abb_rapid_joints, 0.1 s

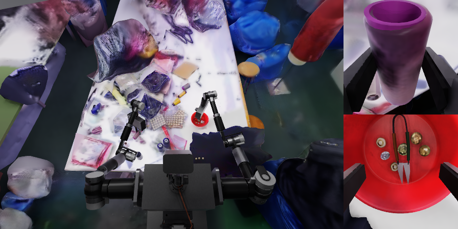R joints 153 -91 -108 -46 16 107 -45, 629 -209 98, 1 0 -100, 87 -50 0, 60. L joints -123 -96 112 -84 -19 135 8, 474 305 115, -36 2 -93, -60 -78 21, 32. Camera -114 12 1415, 50 1 -87, 0 -100 -2
T_ROB_R: MoveAbsJ [153.4,-91.1,-108.0,-45.7,16.4,107.2,-45.4], vmax, fine, tool0;
T_ROB_R: g_MoveTo 60.4;
T_ROB_L: MoveAbsJ [-122.7,-96.0,112.2,-84.2,-18.7,135.5,7.8], vmax, fine, tool0;
T_ROB_L: g_MoveTo 31.8;

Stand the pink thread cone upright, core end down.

T_ROB_R: g_MoveTo 60.3;
T_ROB_L: MoveAbsJ [-122.1,-96.0,111.1,-84.9,-19.7,135.0,9.5], vmax, fine, tool0;
T_ROB_L: g_MoveTo 0.0;
